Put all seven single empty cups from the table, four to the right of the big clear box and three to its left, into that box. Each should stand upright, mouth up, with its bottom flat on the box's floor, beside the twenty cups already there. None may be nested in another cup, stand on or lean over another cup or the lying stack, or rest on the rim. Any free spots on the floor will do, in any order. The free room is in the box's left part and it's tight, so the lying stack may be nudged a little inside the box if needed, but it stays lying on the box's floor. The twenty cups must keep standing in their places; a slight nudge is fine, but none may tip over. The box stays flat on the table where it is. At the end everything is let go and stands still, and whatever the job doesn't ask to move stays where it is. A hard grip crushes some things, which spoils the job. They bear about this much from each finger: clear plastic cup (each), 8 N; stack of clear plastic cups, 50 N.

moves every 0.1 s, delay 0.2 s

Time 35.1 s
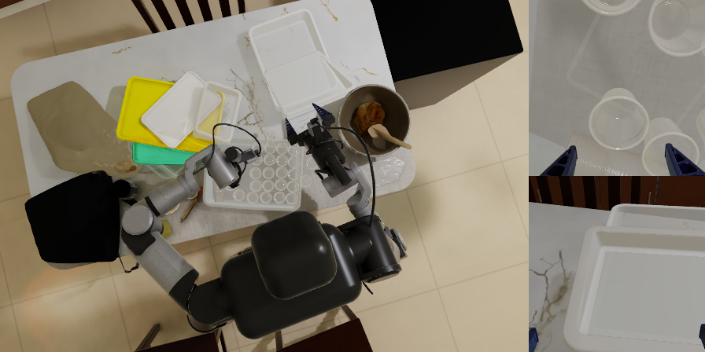C585 R526812332455529584588498548104e592800218 L468835280509600504545500411059e416751237

L496485498
L495485498
L496487499
L498493500
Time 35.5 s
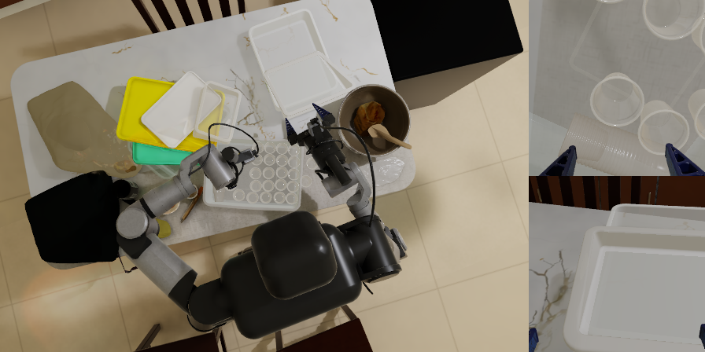C585 R526812332455529584588498548104e592800218 L466830279509600504545499411059e414748236

L500497500
hold
hold
L495499498500499499500e495500495
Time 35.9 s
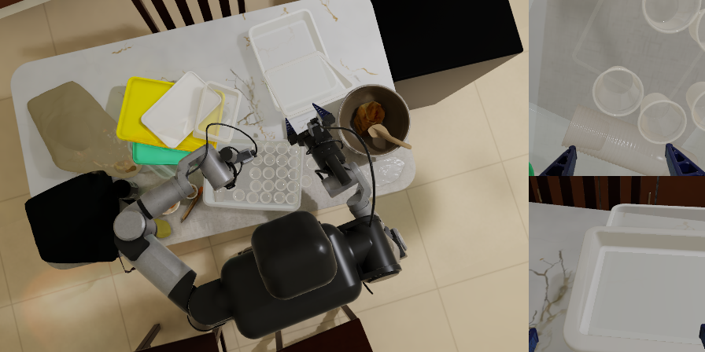C585 R526812332455529584588498548104e592800218 L465827279509599504545500411059e412747235

L481500494500499497500e483503482
L462501486499498495500e471506464
L445501477499497494500e463504447
L433500469501497496500e463498435
L427498461e468490430
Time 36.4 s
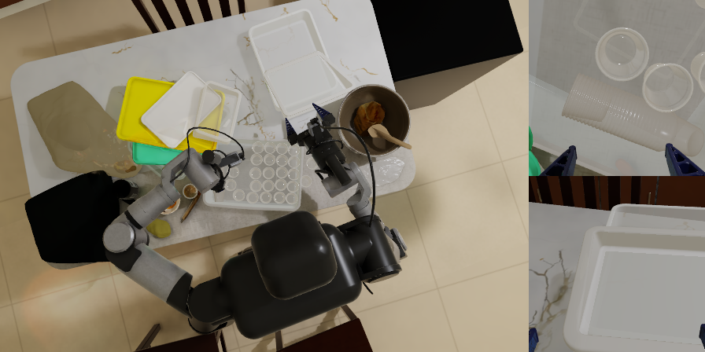C585 R526812332455529584588498548104e592800218 L454827275514599504546497411059e405747225

L429495456500499502500e477483433
L437492457500501505500e486478443
L453491464500502505500e493478457
L473494477499502504500e498485475
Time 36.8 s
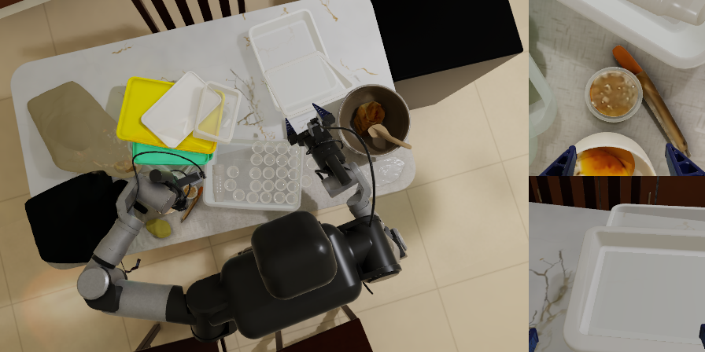C585 R526812332455529584588498548104e592800218 L424826259513599505547498412059e394743199

L491498491e500494491
L499500498
hold
hold
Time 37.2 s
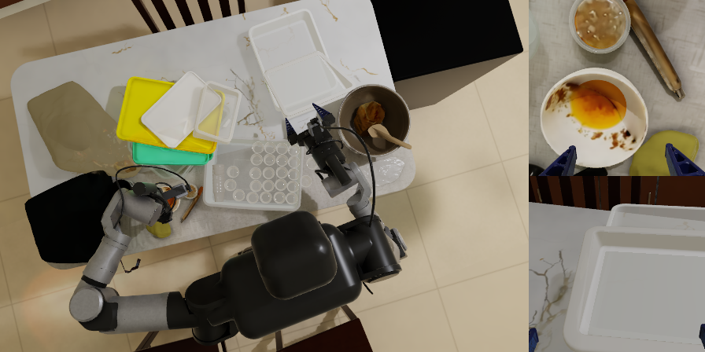C585 R526812332455529584588498548104e593800218 L414824251509600504545500411059e392738189

hold
R507501490496496496492
R513502481493492492492
R517500479493490490488
R517501478492490490491
R518501478492490490488
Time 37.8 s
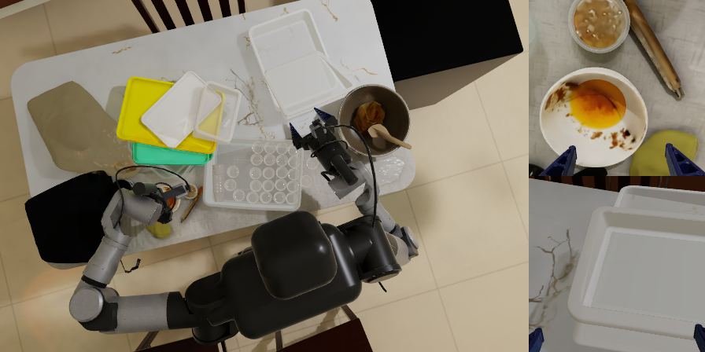C585 R530813327451538578584496555095e602795220 L414824251509600504545500410059e392738189

R517500478492490490491
R518501478493490490488
R518501478493490490491
R518502478492490490487
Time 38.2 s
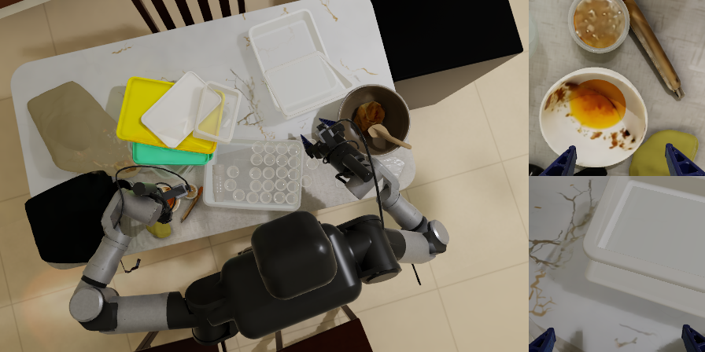C585 R537814317446554565574493567080e618781226 L414824251509600504545500410059e392738189

R517501478492490490491
R518501478492490490488
R518501478492490490491
R519502479492491490495
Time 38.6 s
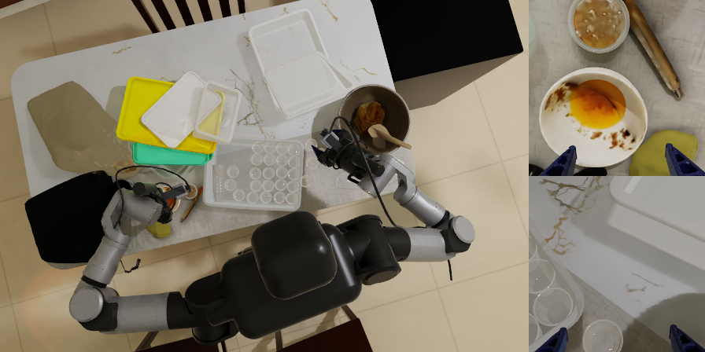C585 R543815307446569549562493578064e627765230 L414824251509600504545500410059e392738189

R517502481493491491500
R511501489496494494500
R510501491497496495500
R509501489496495495500
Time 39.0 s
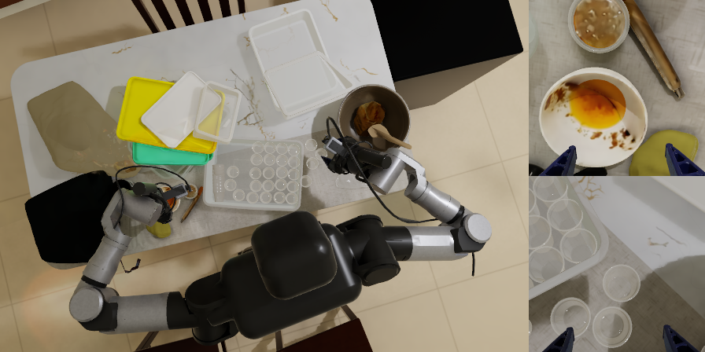C585 R550815299450580534550495586058e631753233 L414824251509600504545500410059e392738189

R509501490496495495500
R508501493497497496500
R506501495498498497500
R505501495497496496500
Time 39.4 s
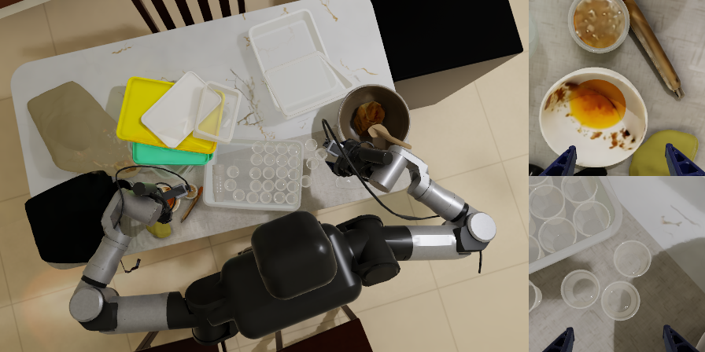C585 R553816294453584526545497589058e632749234 L414824251509600504545500410059e392738189

R505501494496495495500
R505500495496495495500
R505500495496495495500
R503500498498497497500
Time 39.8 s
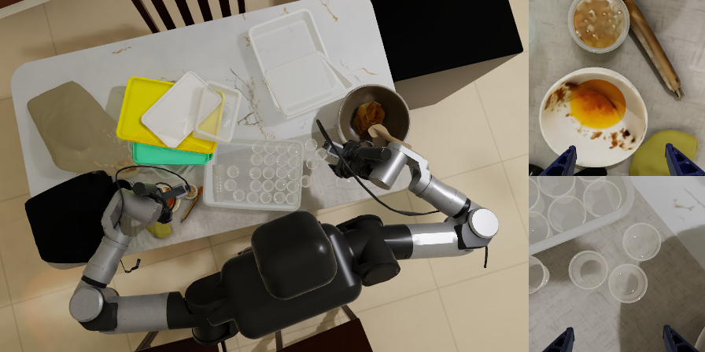C585 R555816292457588520540499592058e632746237 L414824251509600504545500410059e392738189

hold
hold
hold
R500501501e500502500
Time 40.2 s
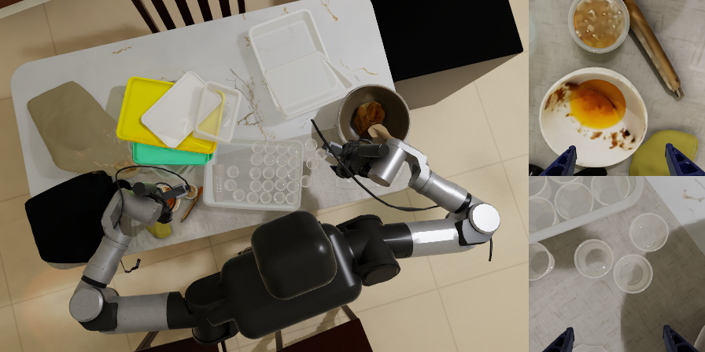C585 R556816291460590516537500593058e632743240 L414824251509600504545500410059e392738189

R499503503e499505503
R496505505499501501500e498509507
R494508507498502501500e496514511
R492511509497502501500e493518516
R488512510496502500500e491519520
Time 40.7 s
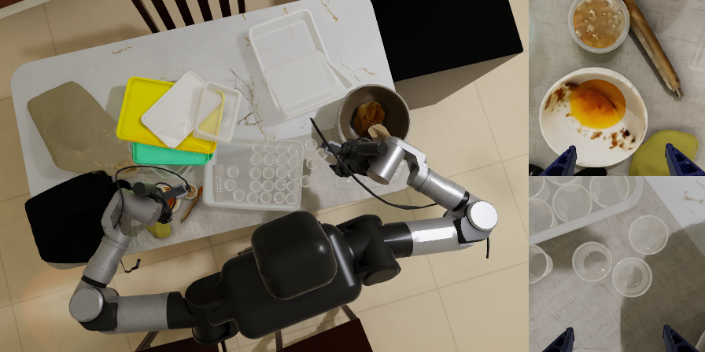C585 R555818292459590515537501593058e631746243 L414824251509600504545500410059e392738189

R486514511496501499500e488519525
R483514511497499499500e486518527
R483515511496499498500e483517529
R483515511496498496500e480514531
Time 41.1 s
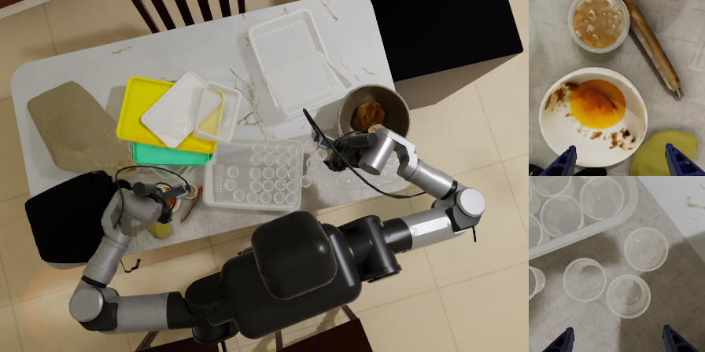C585 R550823296460591511537505593058e627753251 L414824251509600504545500410059e392738189

R484514511498497494500e478510533
R485512511499497493500e478506531
R487510511499497492500e477503530
R490508512500497492500e478500527
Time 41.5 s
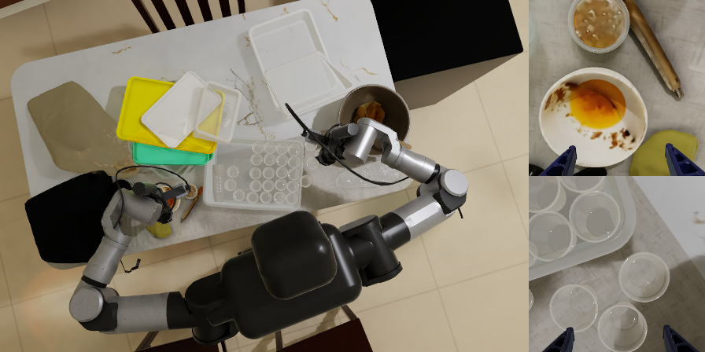C585 R544829300467594506534506594058e619758263 L414824251509600504545500410059e392738189

R493506512501497492500e480498523
R495504511502498493500e483497518
R497502509502498495500e488497513
R498501505501499497500e493498508
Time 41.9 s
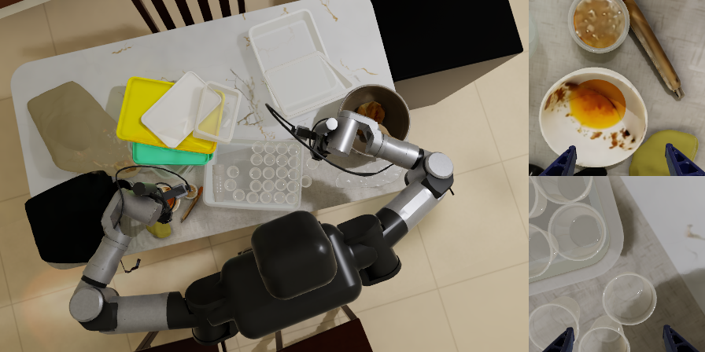C585 R541832305477597505530502595058e611758273 L414824251509600504545500410059e392738189

R499501502e496499504
hold
hold
hold
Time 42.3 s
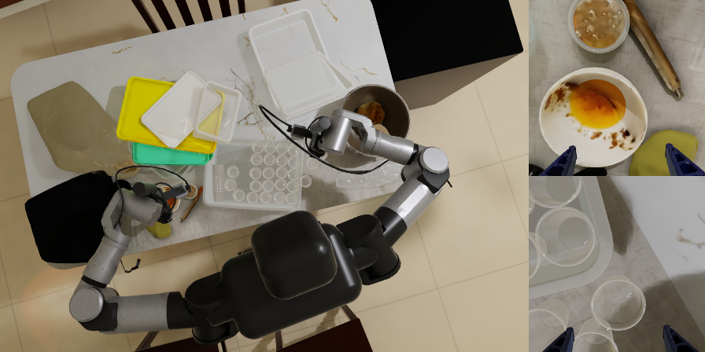C585 R540832307481598506529500596058e608757276 L414824251509600504545500410059e392738189

hold
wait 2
R500514500
R500527500
R501528497
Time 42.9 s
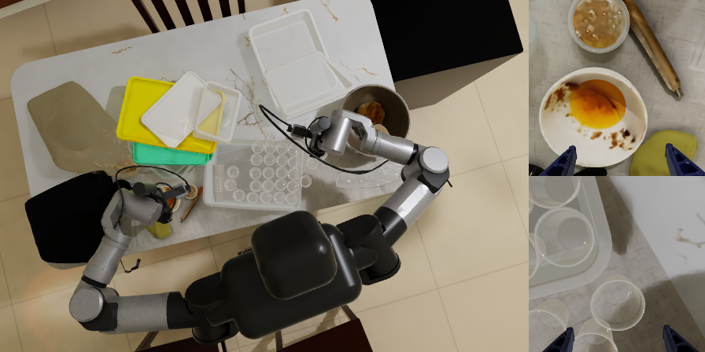C585 R540833307481598507529499596058e608758276 L414824251509600504545500410059e392738189

R501521498
R501513499
R501510499
R500505499499499500481
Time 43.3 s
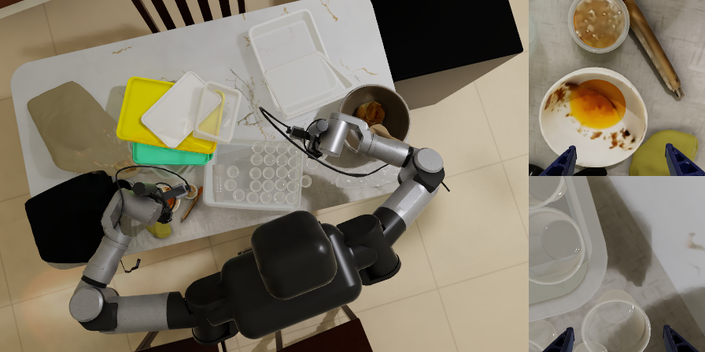C585 R540842307481598507530500595058e607762275 L414824251509600504545500410059e392738189

R501502499499499500481
R500500499500500500489
hold
hold
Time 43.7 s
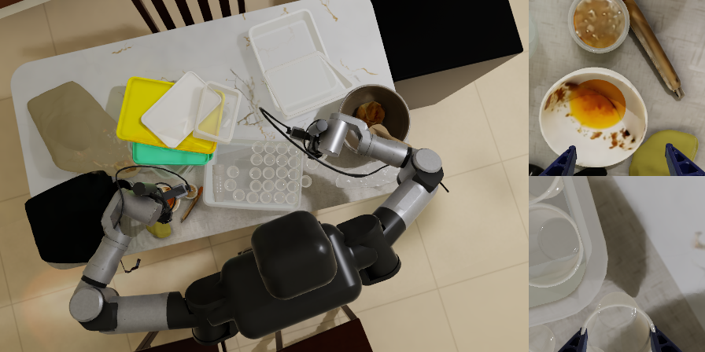C585 R540844307481598506530500595041e607763275 L414824251509600504545500410059e392738189

hold
R500479499
R500457500
R499444504
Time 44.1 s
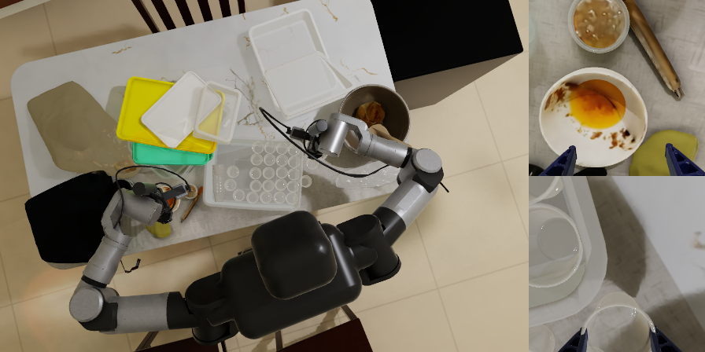C585 R540843306481598505530501595041e607762275 L414824251509600504545500410059e392738189

R499443503
R499466503
R500489503
hold
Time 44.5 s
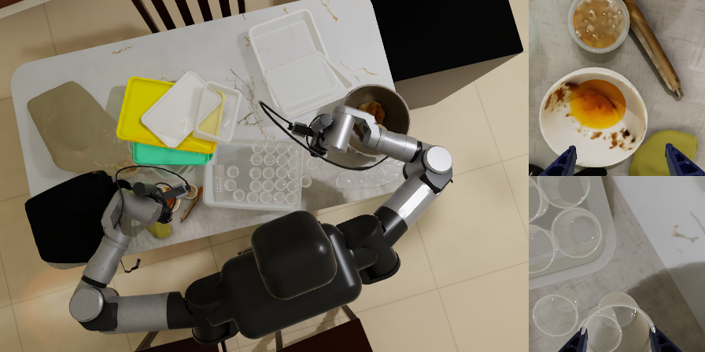C585 R540823307481598505530501596041e608753277 L414824251509600504545500410059e392738189

hold
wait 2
R494501500499500501500e496502503
R476504497498500503500e486506509
R453507494496499505500e472511518
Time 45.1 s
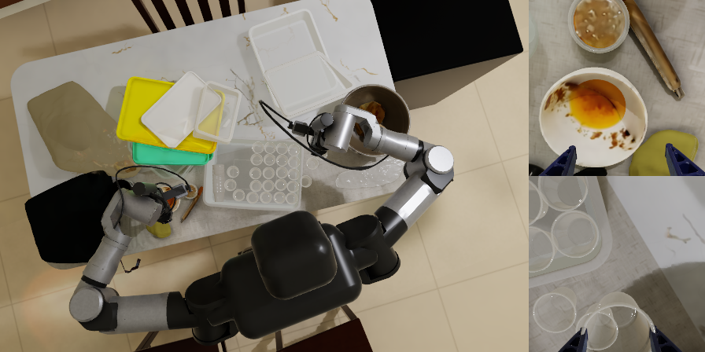C585 R540822307481598506530500596041e607752278 L414824251509600504545500410059e392738189

R434508489495497506500e458512525
R422508484495496506500e445508528
R418507478496494503500e435502527
R422506475499493500500e428494524
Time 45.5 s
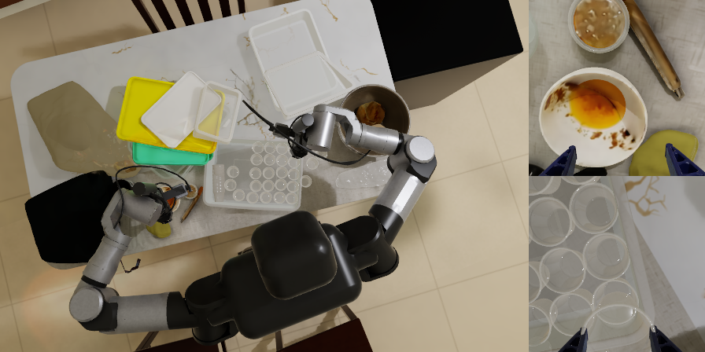C585 R519825303474596499527508596041e595756285 L414824251509600504545500410059e392738189

R430505475502492497500e427486517
R443506478505492495500e430481510
R456505484507493494500e440480503
R471504491507495495500e455483499
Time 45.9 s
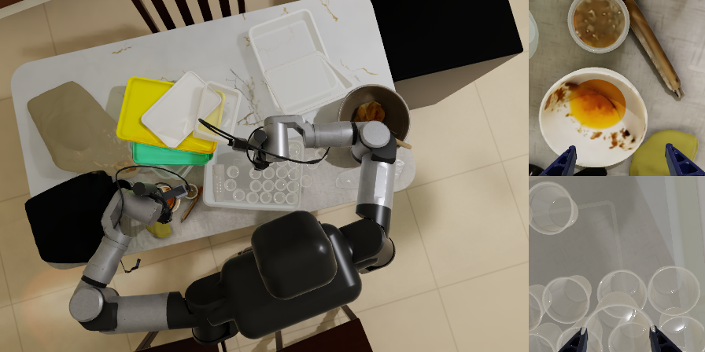C585 R488828292474597496518509598041e568754293 L414824251509600504545500410059e392738189

R483502497505497497500e473488498
R494501500503499499500e489495499
hold
hold
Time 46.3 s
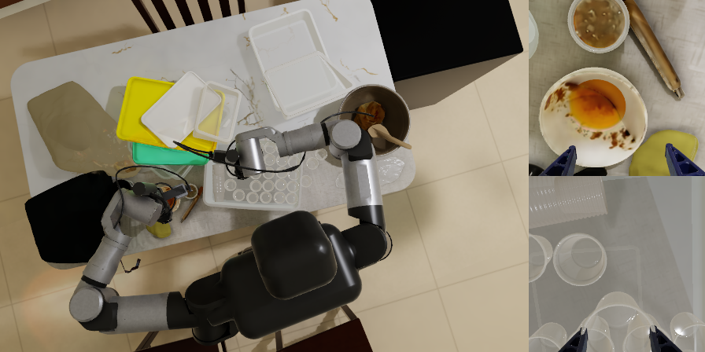C585 R477829288480598502512501599041e551748294 L414824251509600504545500410059e392738189

hold
hold
R500511501
R500522501
R502528499
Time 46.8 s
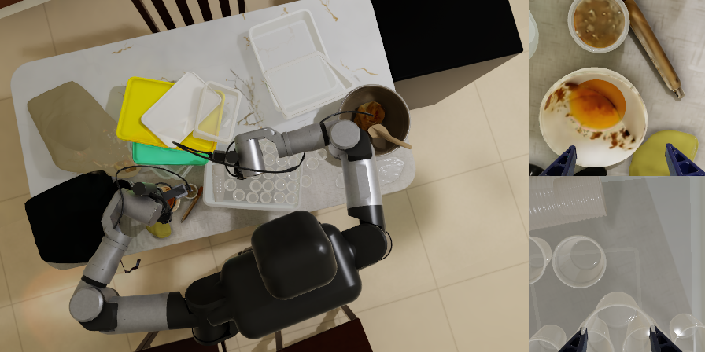C585 R477830288480598503512500599041e550748294 L414824251509600504545500410059e392738189

R501528499
R501522500
R501516500
R500509500
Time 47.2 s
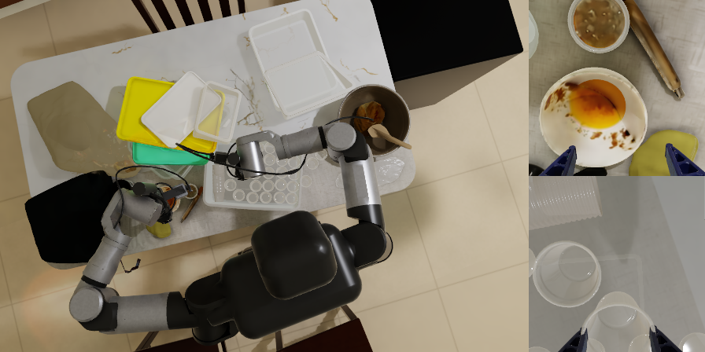C585 R477840288480598503512500599041e550753293 L414824251509600504545500410059e392738189

R500506499
R500503500500499500509
R500502500500499499509
R500501500500499499506
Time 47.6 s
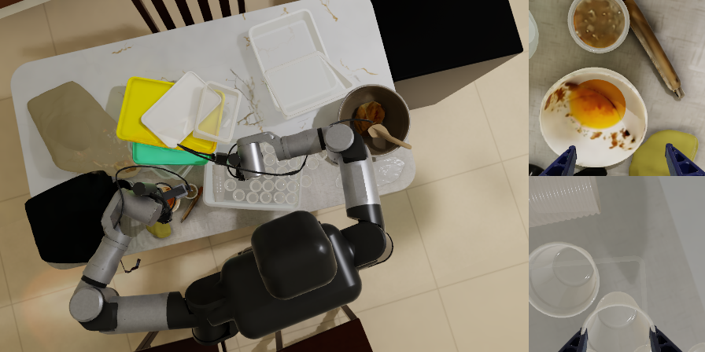C585 R477843288480598503512500599042e550755292 L414824251509600504545500410059e392738189

R500500500
hold
hold
R500489500
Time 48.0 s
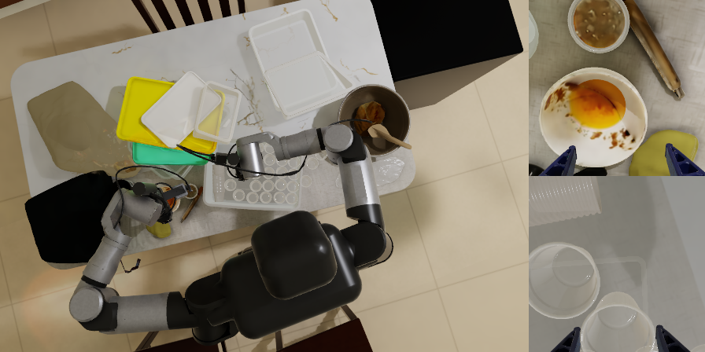C585 R477844288480598502512500599049e549755292 L414824251509600504545500410059e392738189

R500478500
R503471501500500501511
R508470501500501501511
R506482501500501501506
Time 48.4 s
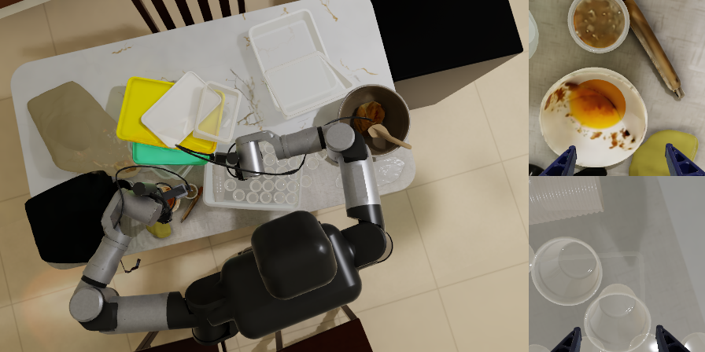C585 R478838288481598502511500599051e550752293 L414824251509600504545500410059e392738189

R501494500
hold
hold
hold
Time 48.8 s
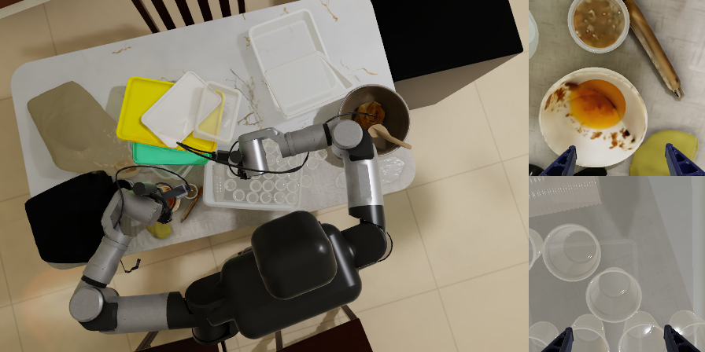C585 R480832289480598502512500599059e553749294 L414824251509600504545500410059e392738189

R503500500e504501500
R509501502497499502500e515503501
R519503505495499505500e532506502
R530504507494499507500e548508500
R539504506495497508500e558508496
R547503507496497508500e566505489
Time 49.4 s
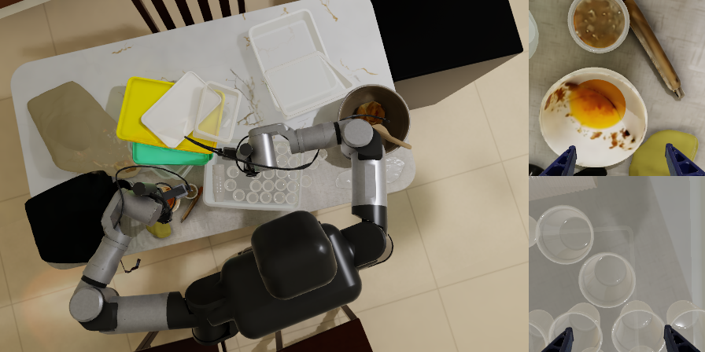C585 R485833290475597497511505599059e563750294 L414824251509600504545500410059e392738189

R554501506498497508500e570500482
R559499504500497507500e570493475
R562497500502495506500e566485469
R561495497504494504500e558478466
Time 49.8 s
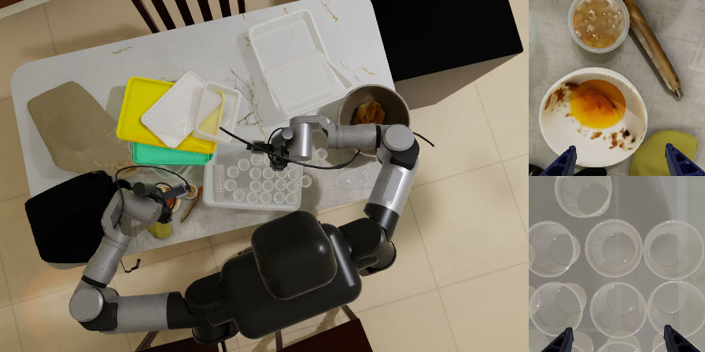C585 R506833294464593492505510599059e589751289 L414824251509600504545500410059e392738189

R557494493505494501500e547473467
R549493489505493499500e535472470
R540493488505493498500e526473474
R529495490504494498500e517478481
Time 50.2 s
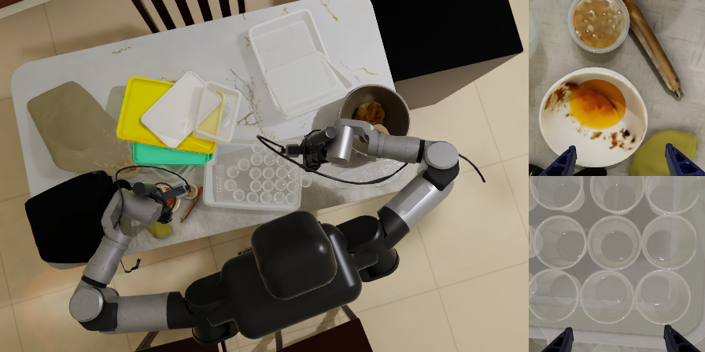C585 R530831293461592495497504600059e612742276 L414824251509600504545500410059e392738189

R516497493502496499500e509486489
R506498497e503494495
hold
hold
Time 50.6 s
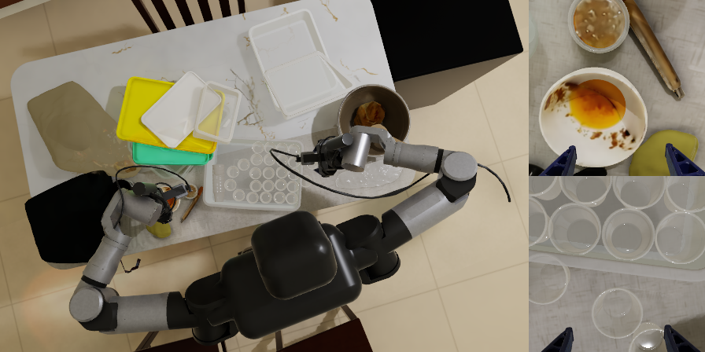C585 R540830289463593496491500600059e618734269 L414824251509600504545500410059e392738189

hold
hold
R500515500
R500530500
R501532498
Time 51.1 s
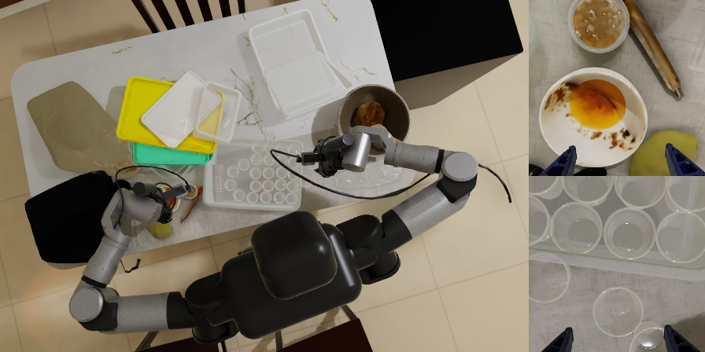C585 R540830290463593497490500599059e618735269 L414824251509600504545500410059e392738189

R501524499
R500519500
R500514500
R501510500
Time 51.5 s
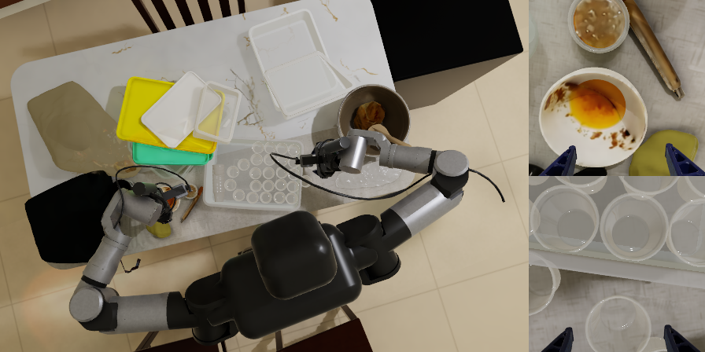C585 R540841289463593496489500599059e617742270 L414824251509600504545500410059e392738189

R501505500500501500479
R500502500500500500479
R500501500500500500488
hold
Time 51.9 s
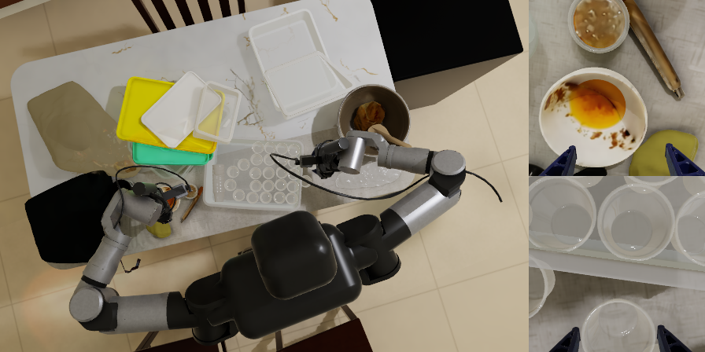C585 R541844289463593496490500599046e617744271 L414824251509600504545500410059e392738189

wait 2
R500479500
R500458500
R493453504
R487460502
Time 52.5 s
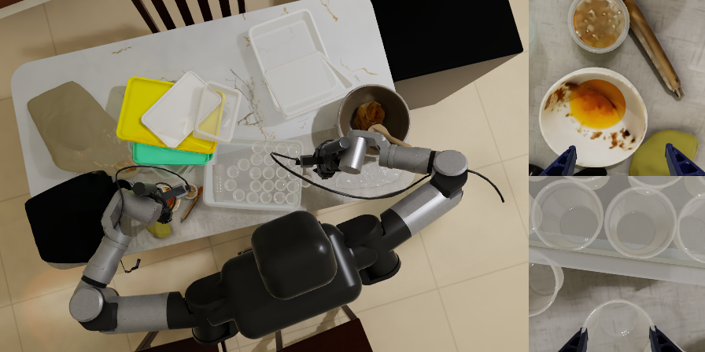C585 R541839289463593495490501600041e617741270 L414824251509600504545500410059e392738189

R487470502
R490476502
R495487501
R498495501
